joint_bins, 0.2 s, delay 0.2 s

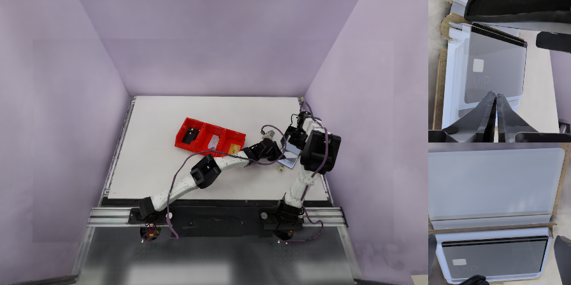R joints -18 115 81 -49 7 16, 349 -423 35, 10 -16 -98, -56 -83 7, 88. L joints -62 167 140 3 6 -65, 308 -367 30, 35 -85 -39, -23 -48 85, 0. Camera -169 13 969, 52 0 -86, 0 -100 0

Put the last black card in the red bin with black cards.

128 128 128 128 128 128 255 128 128 127 128 128 128 0
